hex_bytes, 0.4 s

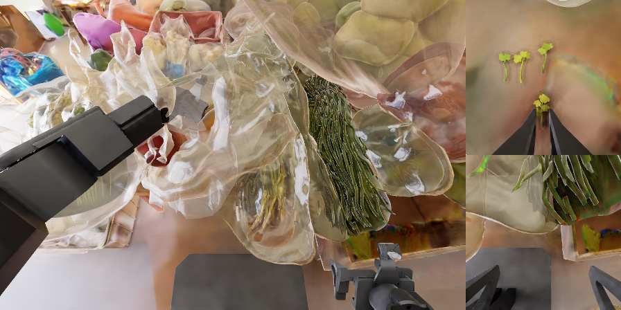R 277 531 17, 0 80 61, 100 0 0, 99. L -113 545 472, 22 89 41, 88 0 -48, 14. Base. Camera 566, 0 87 50, 100 0 0

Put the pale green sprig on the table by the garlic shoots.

8008008008008008000197EA7FB7F38017CA7EBCDE800800800
